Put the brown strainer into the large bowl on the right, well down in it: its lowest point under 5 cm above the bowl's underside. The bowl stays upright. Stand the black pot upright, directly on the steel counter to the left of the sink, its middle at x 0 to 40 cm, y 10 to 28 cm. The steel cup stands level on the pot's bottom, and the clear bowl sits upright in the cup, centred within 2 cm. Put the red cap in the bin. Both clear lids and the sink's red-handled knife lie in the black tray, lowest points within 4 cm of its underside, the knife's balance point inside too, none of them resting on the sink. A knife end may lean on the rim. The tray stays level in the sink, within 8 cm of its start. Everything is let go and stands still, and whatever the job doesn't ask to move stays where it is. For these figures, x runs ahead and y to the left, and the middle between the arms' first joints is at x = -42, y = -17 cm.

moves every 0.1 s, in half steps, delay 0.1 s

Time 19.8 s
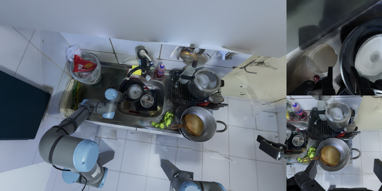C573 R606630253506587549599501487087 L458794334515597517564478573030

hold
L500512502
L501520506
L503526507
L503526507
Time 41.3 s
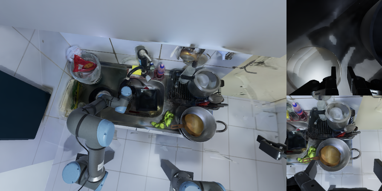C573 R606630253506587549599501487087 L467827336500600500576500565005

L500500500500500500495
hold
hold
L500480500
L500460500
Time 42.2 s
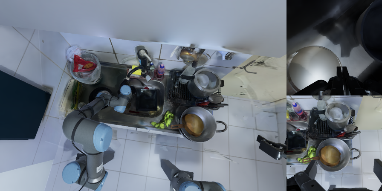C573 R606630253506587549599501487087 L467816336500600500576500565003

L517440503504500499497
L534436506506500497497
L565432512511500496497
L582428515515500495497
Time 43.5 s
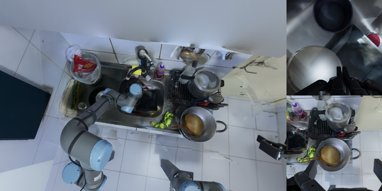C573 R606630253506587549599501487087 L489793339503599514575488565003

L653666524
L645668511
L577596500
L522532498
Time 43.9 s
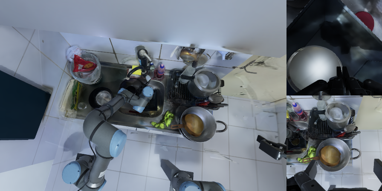C573 R606630253506587549599501487087 L512818342503599514576488565003

L500504498
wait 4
L500512500
L500518500
L500524500
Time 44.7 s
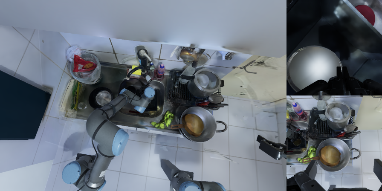C573 R606630253506587549599501487087 L512819342503599514576488565003

L500520500
L500518500
L500514500
L500508500498500500517
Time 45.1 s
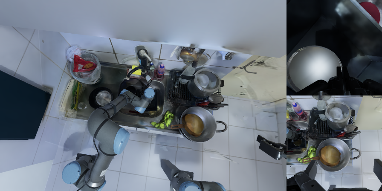C573 R606630253506587549599501487087 L512822342503599514576488565003

L500504500498500500517
L500500500498500500517
L500500500500500500506
L500488500
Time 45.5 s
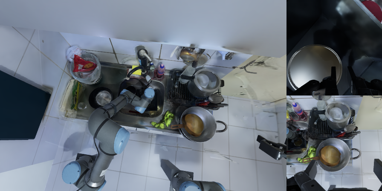C573 R606630253506587549599501487087 L512823342503599513576489565020

L500476502
L500442500
L500414502
L500430502
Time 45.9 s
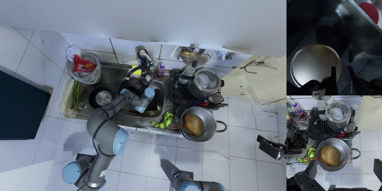C573 R606630253506587549599501487087 L512815342503599513576489565020

L500466502
L500494502
L500496502
L500496502
L500496502
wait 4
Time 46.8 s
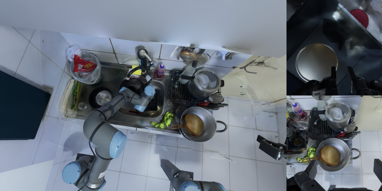C573 R606630253506587549599501487087 L512811342503599513576489565020

hold
L482500491494492501500
L434500466482470503500
L374496428465444509500
L333490393454422513500
L328480374450416518500
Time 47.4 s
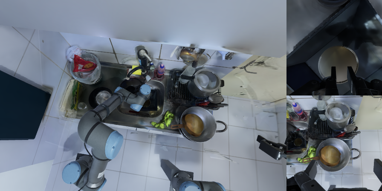C573 R606630253506587549599501487087 L493810332497600495554505584020

L352478375457422518500
L403480408470446514500
L457492455485474507500
L490498488496494501500
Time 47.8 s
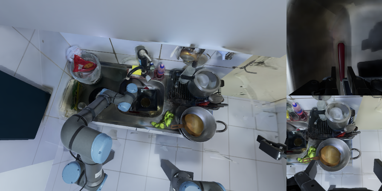C573 R606630253506587549599501487087 L473807315494596473519528594020

hold
L500504498
hold
hold
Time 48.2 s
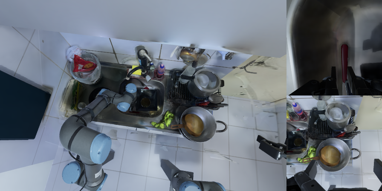C573 R606630253506587549599501487087 L473807315495596473519527594020

L500536498
L499596496
L499622492
L499584492
L499528496
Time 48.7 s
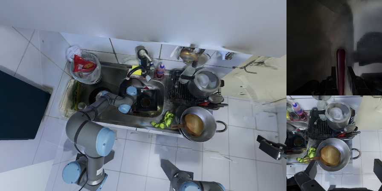C573 R606630253506587549599501487087 L473822314495596473519527594020

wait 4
L500504498
L500504498
L500506498500498500500
L500506498
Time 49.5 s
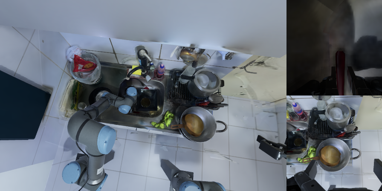C573 R606630253506587549599501487087 L473823314495596473519528594020

L500506498502496500500
L500504498
L500504498
L500504500
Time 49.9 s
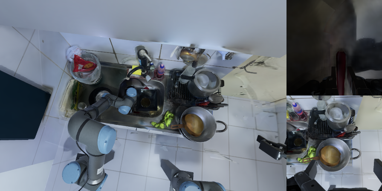C573 R606630253506587549599501487087 L473824313495596473517527595020

L500504498
L500506498
L500506498
L500506498
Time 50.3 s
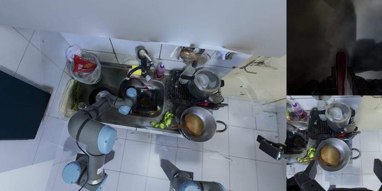C573 R606630253506587549599501487087 L473825313495596474517527595020

L500504498
L500506498
L500506498
L500506498
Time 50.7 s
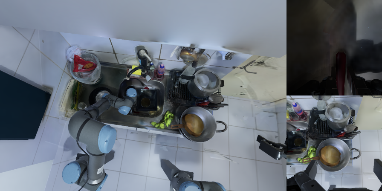C573 R606630253506587549599501487087 L473826313495596474517527595020

L500504498
L500504498
L500504498
L500504498
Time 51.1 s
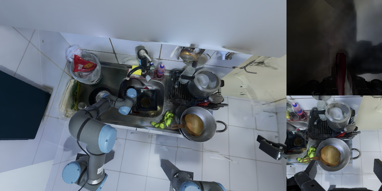C573 R606630253506587549599501487087 L473826313495596474517527595020

L500504498
L500504498
L500504498
L500504498
L500500500
hold
L500498500
hold
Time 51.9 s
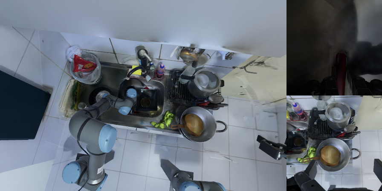C573 R606630253506587549599501487087 L473827313495596474517527595020

hold
L500498500502500500500
L498498502506500499500
L498498502508500499500
L499498504508500499500
L500498508510502498500
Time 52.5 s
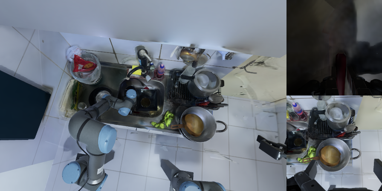C573 R606630253506587549599501487087 L473827313496597476517524596020

L498500513512502498500
L499498518514506497500
L499498518514508497500
L499496518514510497500
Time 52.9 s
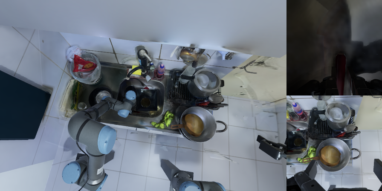C573 R606630253506587549599501487087 L473827316497599484520516597020

L499498514512510498500
L500498508508506499508
L499498504504504499508
L500498500500500500508
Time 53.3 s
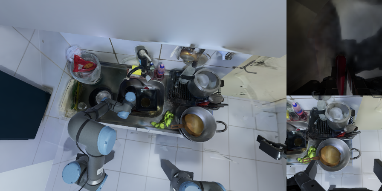C573 R606630253506587549599501487087 L473827318497599490525511596027

hold
hold
hold
hold
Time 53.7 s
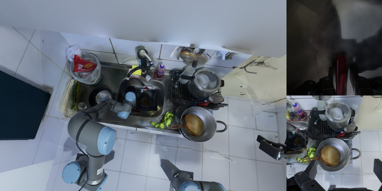C573 R606630253506587549599501487087 L473826318497599490525511596028

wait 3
L500502500
L500506500
L500506500
L500506500
L498504498
L498504498
L500502500500500500472
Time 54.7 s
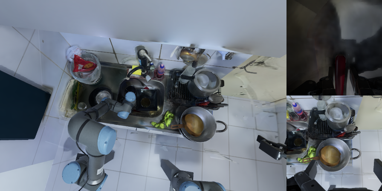C573 R606630253506587549599501487087 L473827318497599490525511596028

L500502500500502500472
L500500500500502500472
L500500500500500500485
L500500500500500500485
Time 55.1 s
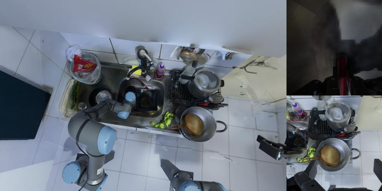C573 R606630253506587549599501487087 L473827318497599490525511596015

L500500500500500500485
hold
hold
hold
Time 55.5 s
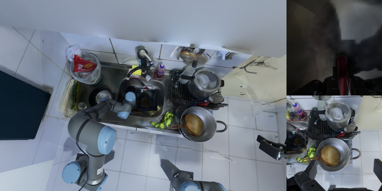C573 R606630253506587549599501487087 L473827318497599490525511596015

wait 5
L493484497496500501490
L487468494492500501490
L481454487488500502490
L481452485488500502490
L481454483491500504490
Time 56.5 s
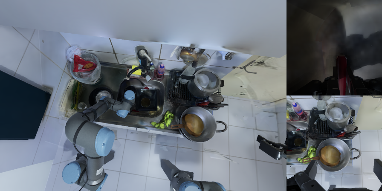C573 R606630253506587549599501487087 L470822316496599484525516595015

L481454485492500501490
L482452493
L484450501
L502434520508510499490
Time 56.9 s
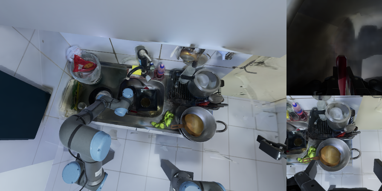C573 R606630253506587549599501487087 L467813313495598479525521594015

L519418535514520497490
L534402549519530494490
L538400552519534494490
L527432534513522495490
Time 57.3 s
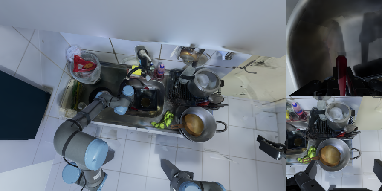C573 R606630253506587549599501487087 L471798320495599489540512591015

L513468516508510499490
L500496502
hold
L500496502
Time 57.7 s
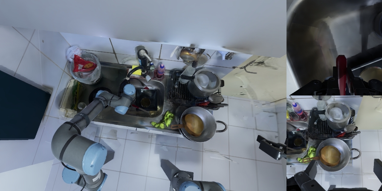C573 R606630253506587549599501487087 L472795322496600492544509590015

L500496502
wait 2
L514510520504506497490
L547542566513524493490
L587584616523542492490
L612616640531554492490
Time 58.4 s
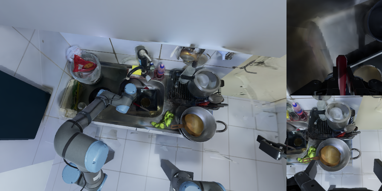C573 R606630253506587549599501487087 L480800333499600500555501584015

L607616626531552492490
L577590585522538496490
L538546538510520498490
L511518506
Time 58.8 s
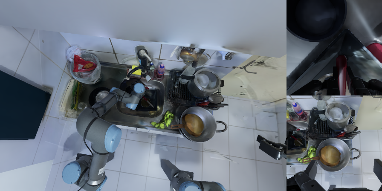C573 R606630253506587549599501487087 L495816351504599515574487566015

L499506496
L500504498
L500504498
hold
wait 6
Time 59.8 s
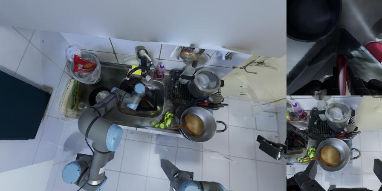C573 R606630253506587549599501487087 L495817350504599515574487566015

L500508500
L500516500
L500522500
L500522500
L500518500
L500514500
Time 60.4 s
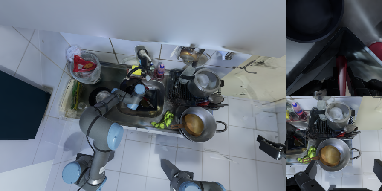C573 R606630253506587549599501487087 L495821350504599515574487566015

L500506500500500500514
L500502500500500500513
L500498500500500500513
L500498500500500500506
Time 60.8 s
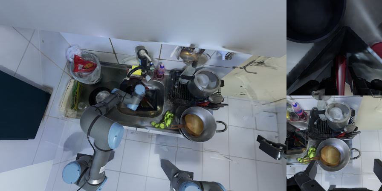C573 R606630253506587549599501487087 L495822350504599515574487566029

L500486500
L500476500
L498444500
L498424500
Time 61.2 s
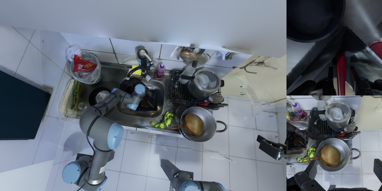C573 R606630253506587549599501487087 L495818350504599515574487566028

L475414488498510500500
L455422478496522503500
L459452479496520503500
L484476493500508502500
